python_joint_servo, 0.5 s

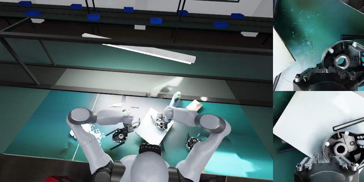R joints -106 -65 56 103 67 -27 -44, 448 -191 139, 4 0 -100, 100 3 4, 27. L joints 118 52 -76 -115 -17 2 62, 366 149 130, -3 5 -100, -46 88 6, 5. Camera -94 58 1240, 67 3 -74, 8 -100 3
right.servo_j([-1.856, -1.138, 0.970, 1.800, 1.164, -0.480, -0.765])
right.gripper.move(0.027)
left.servo_j([2.052, 0.915, -1.331, -2.014, -0.288, 0.027, 1.086])
left.gripper.move(0.005)

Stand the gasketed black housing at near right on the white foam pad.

right.servo_j([-1.687, -1.034, 0.815, 1.915, 0.673, 0.013, -0.881])
right.gripper.move(0.028)
left.servo_j([2.179, 1.296, -1.537, -1.673, -0.270, -0.289, 1.141])
left.gripper.move(0.000)
